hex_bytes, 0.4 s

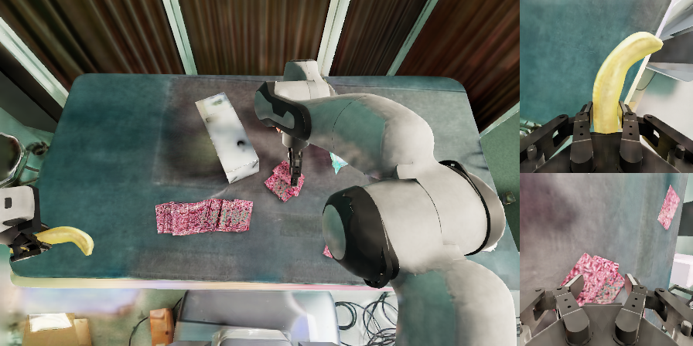R 97 824 364, 0 82 -57, -1 -57 -82, 60. L -508 695 152, 0 100 -1, 34 -1 -94, 35. Camera 856, 0 91 41, 100 0 0

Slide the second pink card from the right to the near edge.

8F19F49537EF8037F94A7800800800800800800973
